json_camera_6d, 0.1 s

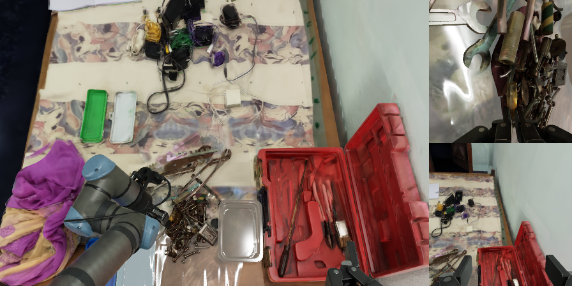R 200 121 414, 17 -50 85, 98 7 -16, 88. L -147 244 1125, 51 58 64, 73 10 -68, 9. Camera 1153, 0 -42 -91
{"right": {"position": [0.200, 0.121, 0.414], "rotation": [-0.017, -0.861, -0.509, 0.985, 0.073, -0.157], "gripper": 0.088}, "left": {"position": [-0.147, 0.244, 1.125], "rotation": [0.459, -0.807, 0.372, 0.729, 0.103, -0.676], "gripper": 0.009}}

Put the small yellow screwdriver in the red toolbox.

{"right": {"position": [0.200, 0.121, 0.414], "rotation": [-0.017, -0.861, -0.509, 0.985, 0.073, -0.156], "gripper": 0.088}, "left": {"position": [-0.151, 0.243, 1.120], "rotation": [0.459, -0.806, 0.373, 0.730, 0.103, -0.676], "gripper": 0.000}}
